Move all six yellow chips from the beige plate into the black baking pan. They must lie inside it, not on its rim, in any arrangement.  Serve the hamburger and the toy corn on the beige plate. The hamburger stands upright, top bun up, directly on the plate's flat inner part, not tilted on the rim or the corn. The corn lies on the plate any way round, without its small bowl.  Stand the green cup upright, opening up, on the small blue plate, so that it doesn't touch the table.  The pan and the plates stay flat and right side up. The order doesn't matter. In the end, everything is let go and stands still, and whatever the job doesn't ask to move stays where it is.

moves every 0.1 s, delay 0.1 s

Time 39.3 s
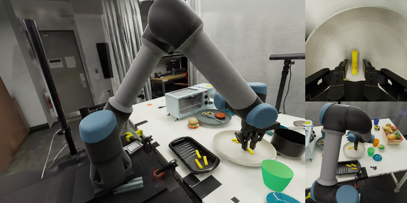C518 R600615376500600500401500490030

R501503500
R501501500500500500470
R501501500500500500470
R501500500500500500470
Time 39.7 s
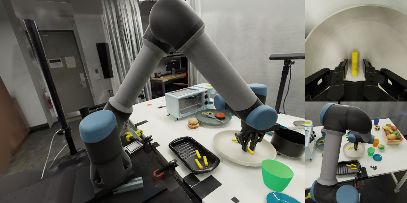C518 R600616376500600500401500490030

hold
R501494500500500500482
R500488500500500500490
R500486500500500500490
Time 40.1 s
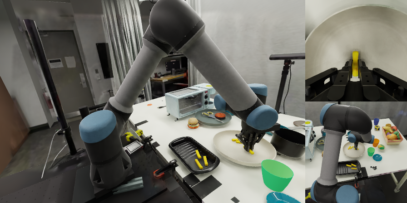C518 R600616376500600500401500490010

R497482501500500500490
R495480502
R492478503
R489477503
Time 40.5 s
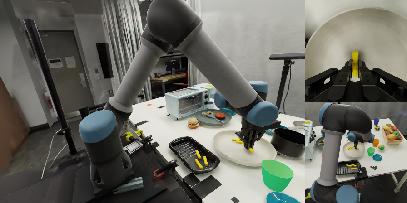C518 R600612376500600500401500490010

R488476504
R489481504
R492486504
R494491503
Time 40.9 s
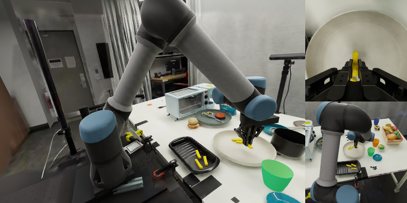C518 R598607376500600500401500490010

R496495503
R496497502
R497498502
R497498502
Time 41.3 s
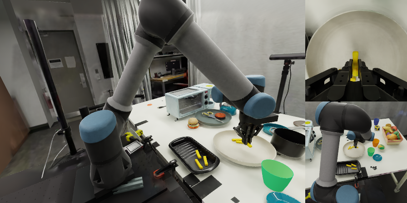C518 R597606376500600500401500490010

R498499502
hold
hold
hold
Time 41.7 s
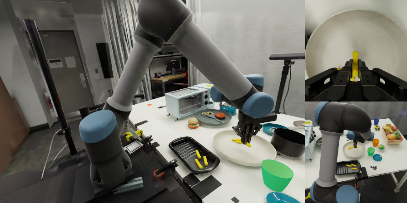C518 R597606377500600500401500490010

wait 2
R493500503500498500490
R474500511500494500490
R445499523500488500490
R412499534500481500490
R383499541500475500490
